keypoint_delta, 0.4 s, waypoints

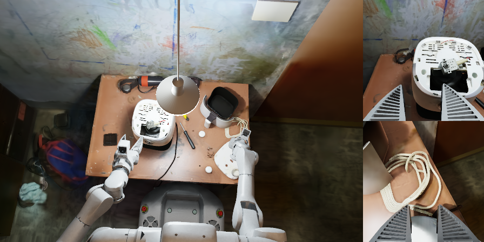R 349 1580 434, 18 90 39, 90 0 -43, 49. L -207 1307 370, 7 64 76, 100 -1 -9, 68. Camera 1616, 1 94 33, 100 -2 0

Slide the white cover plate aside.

R496502487491502499501501500 L500500500504500500495500501
